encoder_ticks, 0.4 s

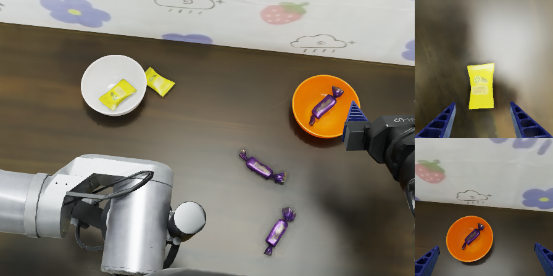R joints -12 -7 -6 -138 -14 88 -92, 442 -214 230, 80 13 -59, 15 -99 -1, 103. L joints -54 43 -74 -118 50 94 -73, 242 133 44, 5 20 -98, 96 -26 0, 61. Camera 133 4 880, 33 4 -94, 12 -99 0
1914,1966,1975,480,1892,3046,1003,103,1428,2536,1211,700,2618,3119,1217,61

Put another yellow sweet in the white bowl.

1914,1966,1975,480,1892,3046,1003,103,1421,2537,1169,732,2608,3076,1218,63
